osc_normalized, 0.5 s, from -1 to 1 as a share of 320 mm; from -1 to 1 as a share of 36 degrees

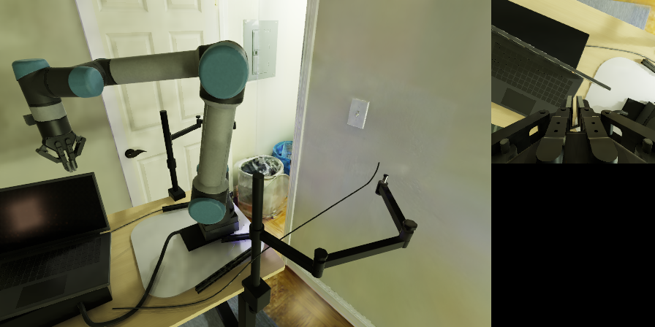R -62 -433 293, 1 1 -100, -43 90 0, 6. Camera 785 -245 687, -78 38 -49, 43 90 0

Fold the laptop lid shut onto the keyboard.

[-0.167, -0.284, 0.001, -0.001, 0.024, -0.572, 1.00]
